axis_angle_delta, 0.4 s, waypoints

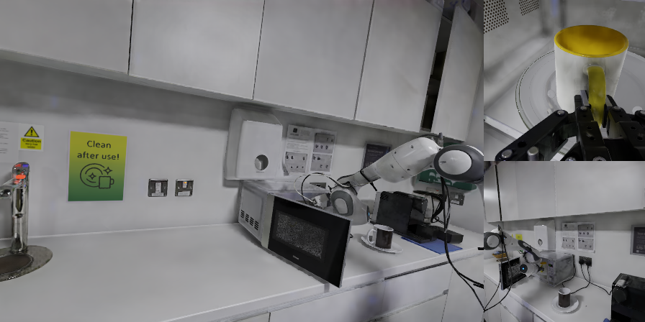R 722 148 113, 87 36 -35, 38 -92 0, 14. Camera -121 960 484, 86 -49 -10, -48 -87 12

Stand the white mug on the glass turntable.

position: 0.8 0.2 -0.6; rotation: -0.09 -0.38 -0.92 0.4; gripper: 0.0
